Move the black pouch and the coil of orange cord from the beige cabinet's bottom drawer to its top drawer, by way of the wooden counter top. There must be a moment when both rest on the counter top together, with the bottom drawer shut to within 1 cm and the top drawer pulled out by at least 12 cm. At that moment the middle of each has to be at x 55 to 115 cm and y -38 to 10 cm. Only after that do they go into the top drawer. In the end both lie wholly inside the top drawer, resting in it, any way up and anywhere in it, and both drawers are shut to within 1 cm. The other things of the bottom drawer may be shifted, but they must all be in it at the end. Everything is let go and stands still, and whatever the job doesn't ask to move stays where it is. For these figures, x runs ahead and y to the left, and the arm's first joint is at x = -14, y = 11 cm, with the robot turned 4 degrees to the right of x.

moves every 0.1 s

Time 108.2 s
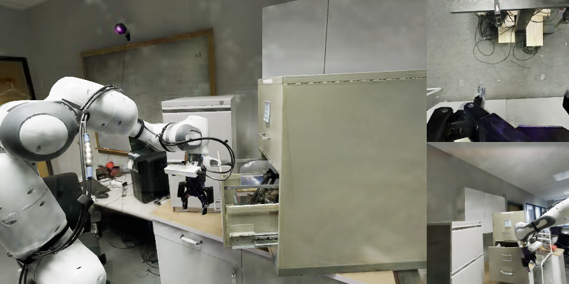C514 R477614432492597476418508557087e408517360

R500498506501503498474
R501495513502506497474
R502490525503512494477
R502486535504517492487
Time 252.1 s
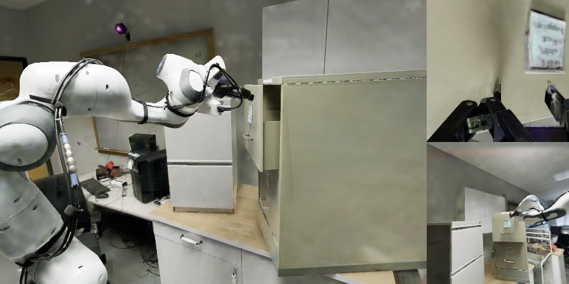C514 R534514469580532551447498585054e408517354

R566508492500507497500
R558508492499506498500
R551508491499505499500
R544508491499504500500
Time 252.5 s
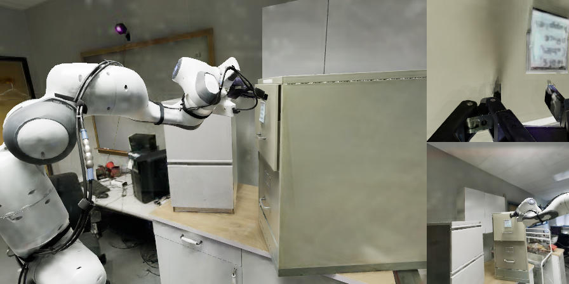C514 R547514469582530549449499586054e414517360

R538507491498503500500
R530507491498502500500
R523507491497502500500
R505507490497502500500
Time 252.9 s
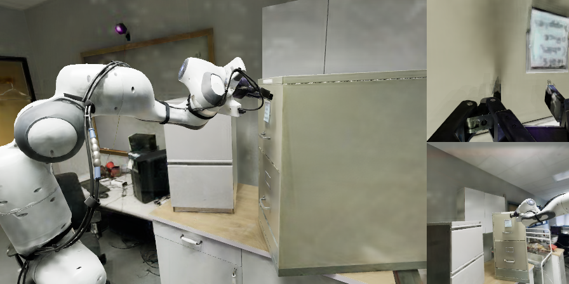C514 R550514469582529548450498587054e416517363

R493507490497502500500
R487507490497502500500
R480510490498502501533
R474512490498502502533
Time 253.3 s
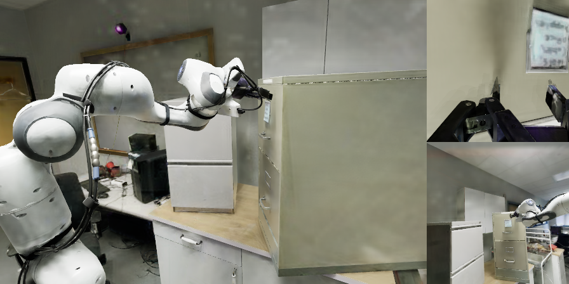C514 R550514469583528547451499587056e416517363

R471514490498501502531
R472514489498501502521
R475514488498501502511
R477514488498502502500
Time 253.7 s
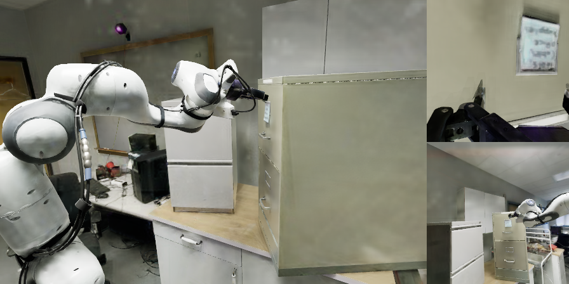C514 R545515469583528548450499587087e413517360

R479514488498502502500
R479513489498502502500
R479513489498501502500
R481512489498501502500
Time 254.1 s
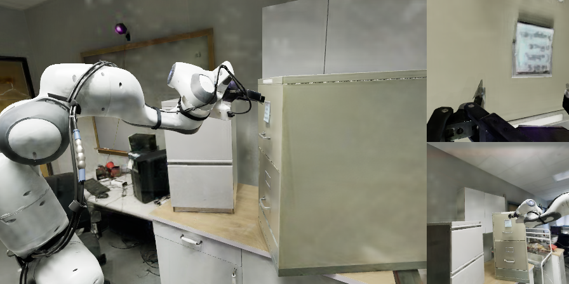C514 R542516469583529548450499587087e411517359

R484511489498501502500
R486510490498502502500
R488510490498502502500
R489510491498502502500
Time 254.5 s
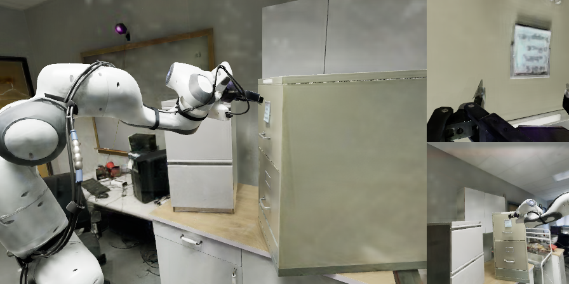C514 R541516469583529548450499587087e410517358

R489510491498502501500
R490509490
R490507491
R493504493
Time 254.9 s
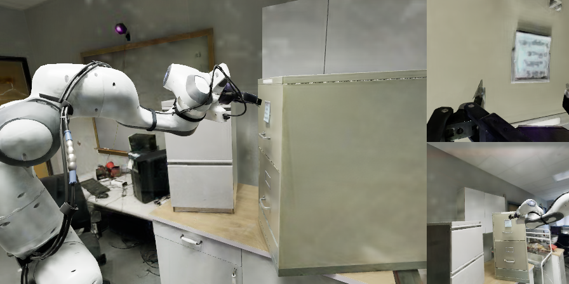C514 R539518467583530546452500588087e408517357

R496502496
R499501499
hold
R502500502
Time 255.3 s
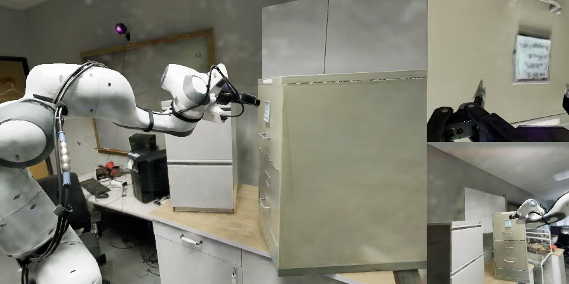C514 R537519466584531546452500588087e407517356

R502500502
R502499502
R502499502
R502499502
R502499502
R502499502
R502499502
R502499502
R502499502
R502499502
R502498502
R502498501
R501498501
hold
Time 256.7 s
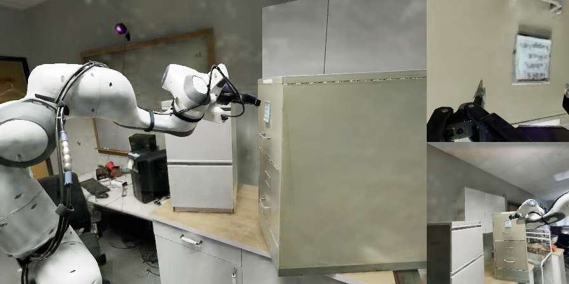C514 R538519466584531546452500588087e407517356

hold
hold
hold
hold
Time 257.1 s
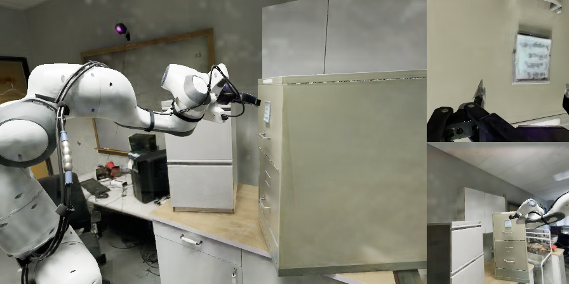C514 R538519466584530546452500588087e407517356

done
